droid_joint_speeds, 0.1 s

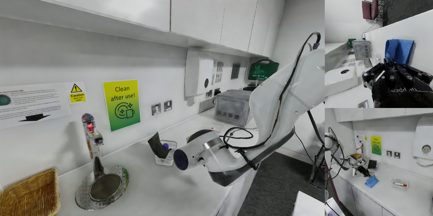R joints 34 17 -6 -123 -59 96 54, 501 14 70, 12 -92 -37, -2 37 -93, 9. Camera 227 584 497, 75 -58 -31, -62 -79 -1

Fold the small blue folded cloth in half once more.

[0.04, 0.09, 0.00, 0.05, -0.02, -0.08, 0.05, 1.00]
